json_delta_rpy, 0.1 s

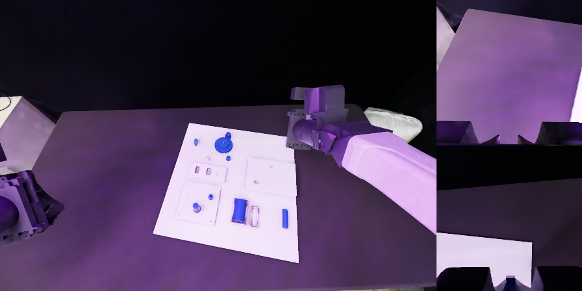R 490 -244 87, 67 -10 -74, -15 -99 0, 10. L 318 313 181, 65 9 -75, 14 -99 0, 24. Camera 210 -1 554, 52 -5 -85, -9 -100 0

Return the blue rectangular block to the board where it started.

{"right": {"position": {"x": -0.3, "y": -2.7, "z": -6.7}, "rotation": {"roll": -0.1, "pitch": 0.8, "yaw": 0.1}, "grip": 0.00}, "left": {"grip": 0.33}}
